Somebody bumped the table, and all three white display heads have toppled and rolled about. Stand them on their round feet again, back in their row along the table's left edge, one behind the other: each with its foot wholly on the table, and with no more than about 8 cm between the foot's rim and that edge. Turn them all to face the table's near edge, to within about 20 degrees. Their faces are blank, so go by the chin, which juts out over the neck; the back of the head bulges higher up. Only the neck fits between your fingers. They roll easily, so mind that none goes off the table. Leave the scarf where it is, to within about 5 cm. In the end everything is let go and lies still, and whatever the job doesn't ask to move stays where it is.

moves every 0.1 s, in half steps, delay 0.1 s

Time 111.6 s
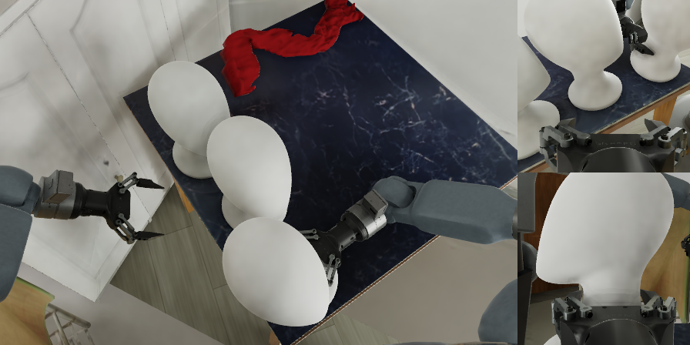C562 R512711303417504444444503583088e634654305 L452706340579559512507511401102e415618255

R513514507e503512486
R513514507e501516484
R511514505
R511516505
R510514504
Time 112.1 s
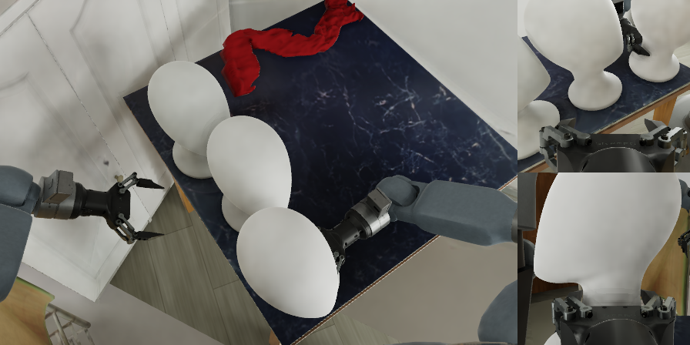C562 R514713305417504444444503583087e634656303 L452706340579559512507511401102e415618255

R510514504
R509512503
R509512503e498514487
R507510501e500514486
R507512501
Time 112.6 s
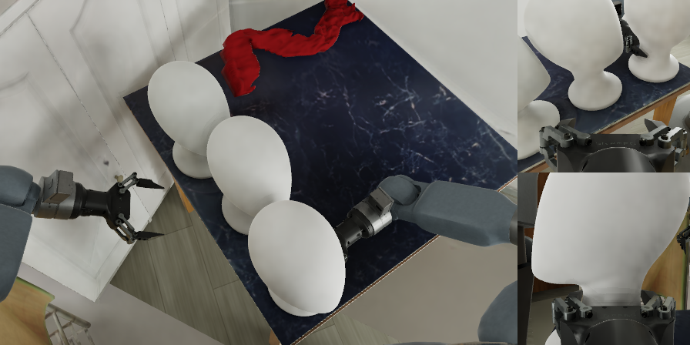C562 R516714306417503444444503583087e634657302 L452706340579559512507511401102e415618255

R509514503
R509514503
R506514500
R503514500
R501516499
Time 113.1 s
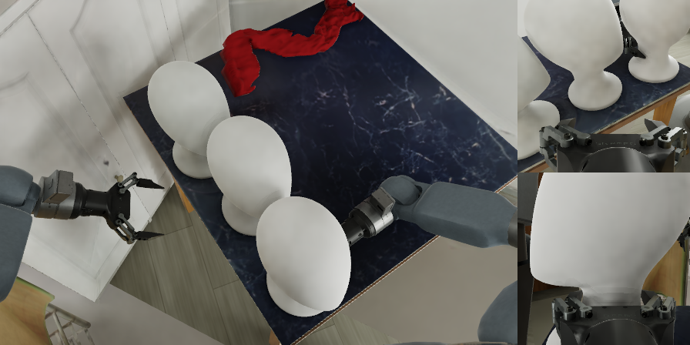C562 R517716307417504444444503583087e634659302 L452706340579559512507511401102e415618255

R501516499
R503516497
R504516498e498510490
R504516498e500510489
R504516498
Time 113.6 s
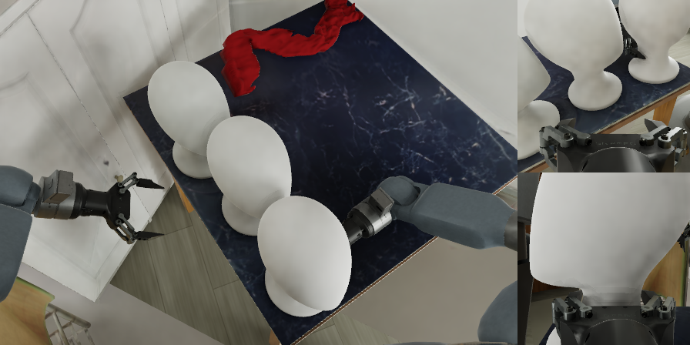C562 R517717307417503444444502583087e633660301 L452706340579559512507511401102e415618255

R506516497
R506516497
R506516497
R506516497
R506516497
R506516497500500494517
R506516497500500494517
R506514497498500496515
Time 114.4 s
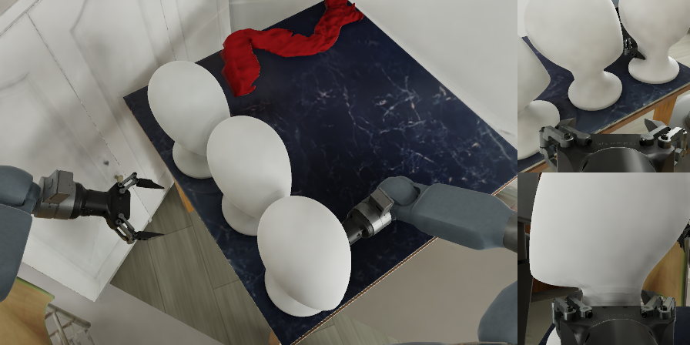C562 R517717307417503444444502583092e633661300 L452706340579559512507511401102e415618255

R504508498500500497506
R503506497
hold
hold
hold
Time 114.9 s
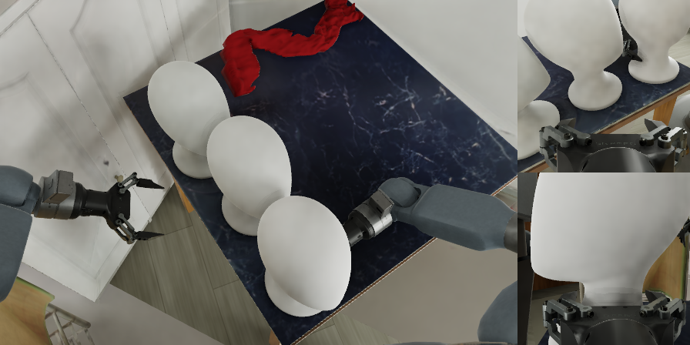C562 R517719307417504444444503583102e634659300 L452706340579559512507511401102e415618255

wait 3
R520500514501502496500e510488498
R567502545510504484500e535456495
R619498581521506470500e559416496
R642484595525504463500e564392497
R625472581522500466500e550396503
R579476551516498477500e527428504
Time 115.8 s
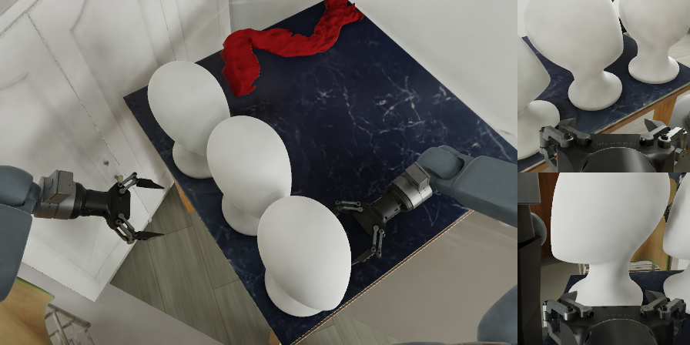C562 R538718320418526449448504585102e643646300 L452706340579559512507511401102e415618255

R530488518507498490500e510470501
R504498498
R498500496
hold
hold
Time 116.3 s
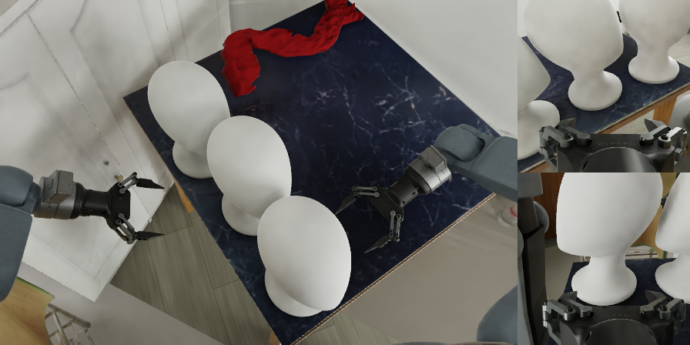C562 R548715327422538451448503585102e646637300 L452706340579559512507511401102e415618255

hold
hold
hold
hold
hold
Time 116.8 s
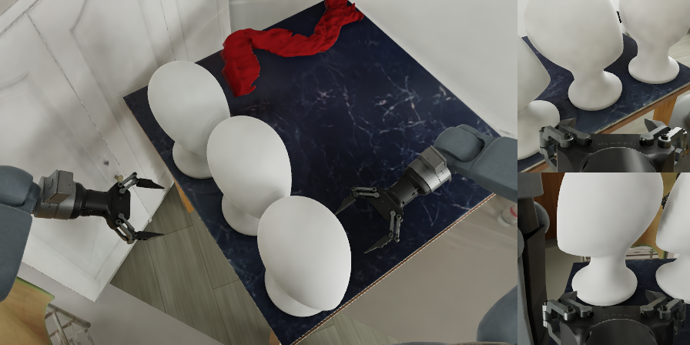C562 R548715327422538450448503585102e646637300 L452706340579559512507511401102e415618255

hold
hold
hold
hold
hold
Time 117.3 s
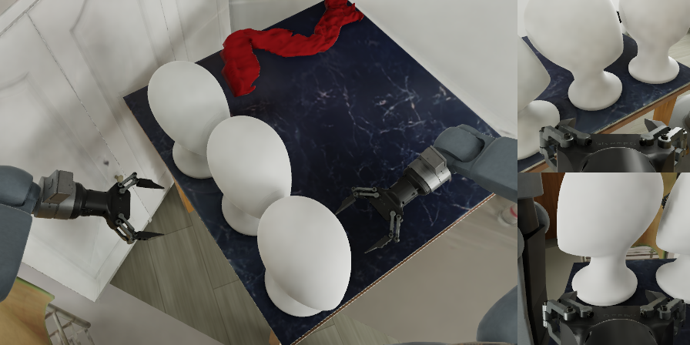C562 R548715327422538450447503585102e646637300 L452706340579559512507511401102e415618255

done
